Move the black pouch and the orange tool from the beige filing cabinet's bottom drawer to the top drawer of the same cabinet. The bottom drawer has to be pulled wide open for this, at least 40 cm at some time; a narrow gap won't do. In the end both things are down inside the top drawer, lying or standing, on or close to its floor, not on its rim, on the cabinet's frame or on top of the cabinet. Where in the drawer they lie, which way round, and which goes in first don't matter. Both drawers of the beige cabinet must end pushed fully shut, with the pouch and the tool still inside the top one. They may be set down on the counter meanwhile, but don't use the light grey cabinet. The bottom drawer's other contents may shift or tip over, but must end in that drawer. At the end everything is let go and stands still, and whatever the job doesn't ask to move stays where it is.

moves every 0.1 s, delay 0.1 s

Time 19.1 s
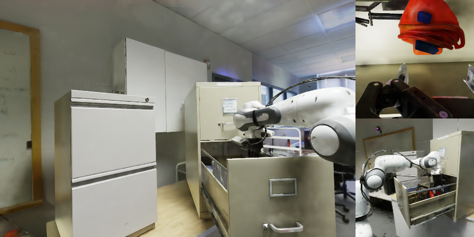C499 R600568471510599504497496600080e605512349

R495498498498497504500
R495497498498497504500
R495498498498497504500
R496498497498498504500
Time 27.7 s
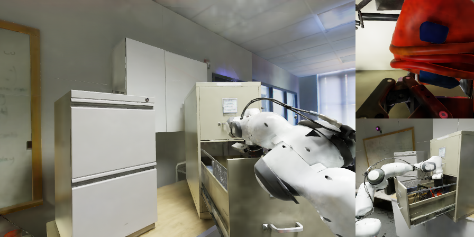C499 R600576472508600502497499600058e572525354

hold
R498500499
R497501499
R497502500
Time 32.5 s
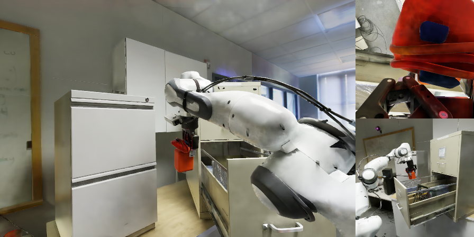C499 R511539445499598518471482594058e561524339

R467535500500500499490
R467537499500501499490
R464541498500501499490
R469535499
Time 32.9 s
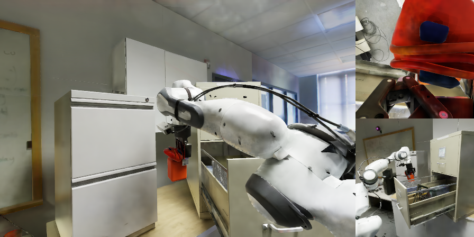C499 R502550443500599515469486594058e557528338

R470538499500501499490
R471540498500501499490
R470544498499501499490
R475537499
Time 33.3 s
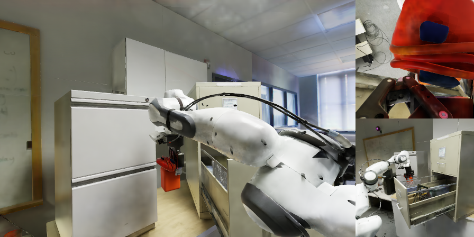C499 R495558441501599513468488594058e554530337

R475540499500501499490
R475542499499501499490
R474547498
R478540500
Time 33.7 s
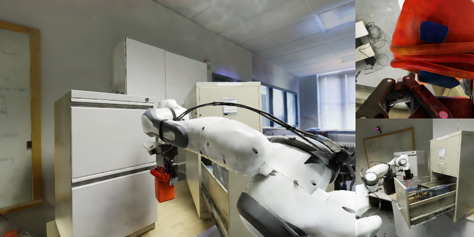C499 R488570439502599510467491594058e551534337

R480542501500502499490
R481544500499502499490
R480549499
R483542501499502500490
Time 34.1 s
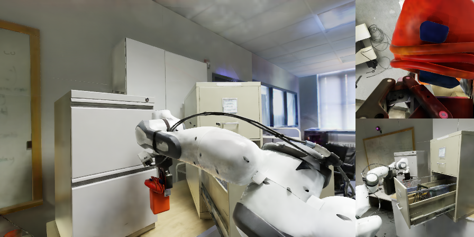C499 R484579437503600508466494594058e548537336

R484544501
R483545500499502499490
R482549499
R485542500499503499490
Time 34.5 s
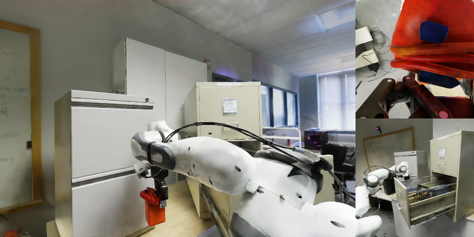C499 R479590436504600505466496594058e545540336

R486544501499503499490
R486546502499503499490
R485548503
R486547503499502499490
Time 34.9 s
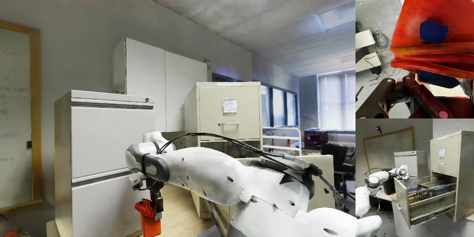C499 R474601434504600502466499594058e542544336

R488545504
R493533505
R495528507501503499490
R496524507501503500490
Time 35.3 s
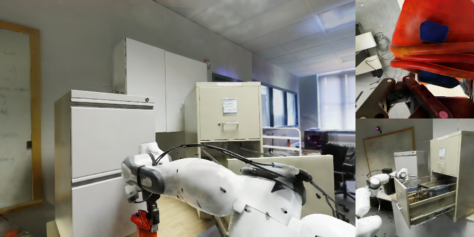C499 R471612432505600500465501594058e540549337

R497524507
R498524507
R500524507
R501520507
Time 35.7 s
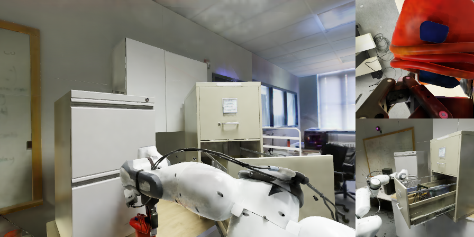C499 R470615432505600500466501594058e539550337

R502519507
R502519507
R502520506
R502521506
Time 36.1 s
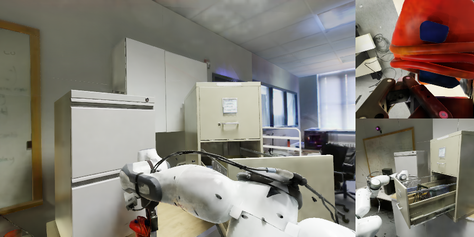C499 R470618432505600500466501594058e539551337

R502518506
R502516506
R503513506
R503511506
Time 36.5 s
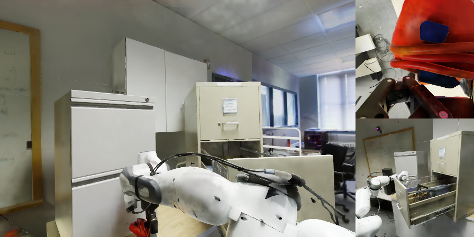C499 R469620433505600500466502594058e539552337

R503511506
R503511505
R503510505
R502507504
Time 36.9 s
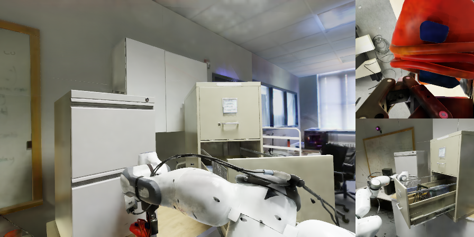C499 R470622433504600500467501594058e538552337

R501503502
R501502501
R501502501
R501502501
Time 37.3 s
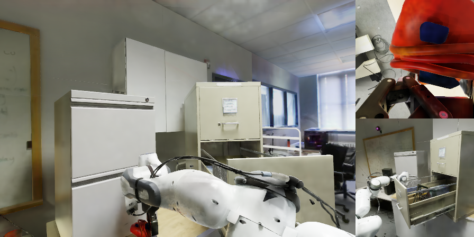C499 R470622434504600501468501595058e538553336

R501502501
R501502501
R501502501
R501502501
R501502501
R501502501
R501502501
R501502501500500499526
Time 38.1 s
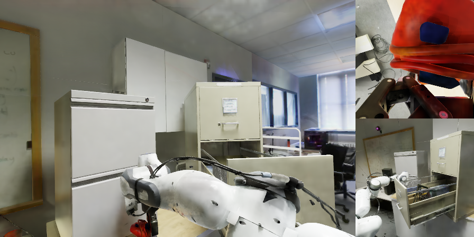C499 R470622434505600501468500595058e538553336

R501502501500500499526
R501502501500500499526
R500502499499500499519
R500501498499499500511
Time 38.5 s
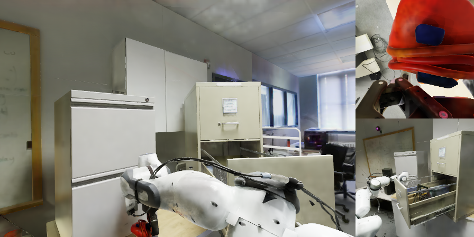C499 R470623434505600502468500595081e538553336

R499500498
R499499498
R499499498
R499499498
R499499498
R499499498
R499499498
R499499498
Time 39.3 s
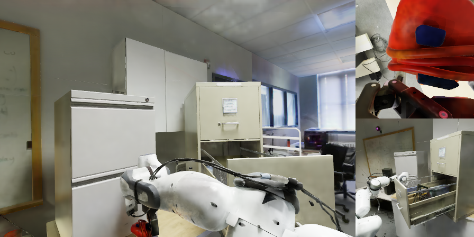C499 R470623434505600502468500595084e538553336

R503486500
R507472501
R511456502
R517445502
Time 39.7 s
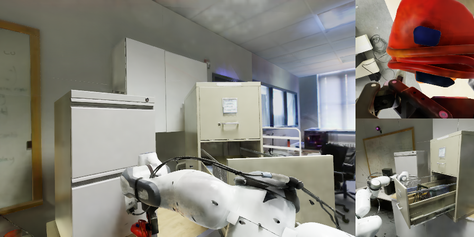C499 R470620435504600502468500595084e538552337

R521439501500497499500
R524439501501495499500
R528436498503490499500
R532433496505487499500
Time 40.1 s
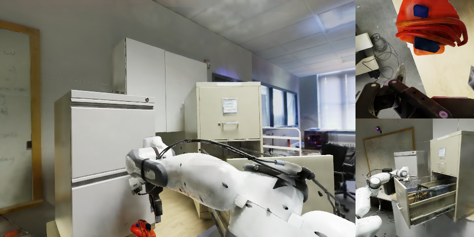C499 R474603437502600503465498594084e542546338

R536430492506484499500
R539430488507483500500
R541431487506482500500
R542433487506481500500
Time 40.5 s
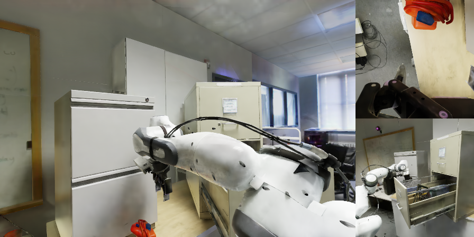C499 R483577438500599513450489586084e549535332

R544437489506480500500
R546439491506479499500
R551444492505478498500
R555448494505477497500
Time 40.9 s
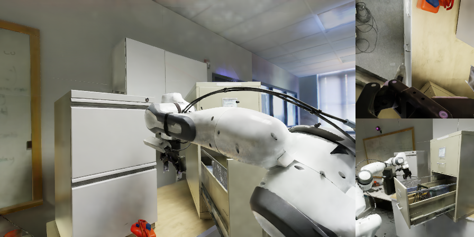C499 R493558437498598520435484575084e556526326

R561454495504476496500
R565460495502475495500
R561472495501477495500
R555482495499480495500
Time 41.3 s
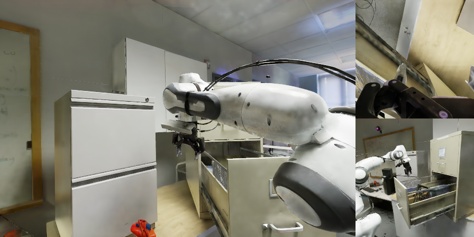C499 R511540437497597526420483557084e565518322

R550489495498481494500
R537497495498486495500
R538499494498486494500
R541499494497485494500
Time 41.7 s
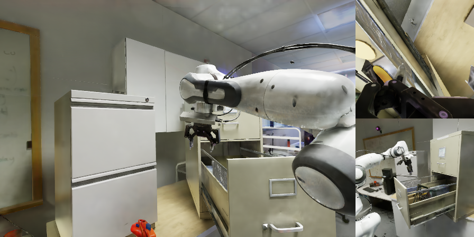C499 R525534438497596526411485543084e573514320

R548497494497484493500
R540499494497487495500
R541502493496487495500
R543505493496486495500
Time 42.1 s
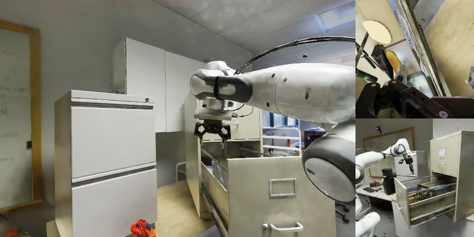C499 R536531438498597526405490531084e577512318

R549506493496484494500
R540506493496487495500
R541510493496486495500
R542513492495486495500
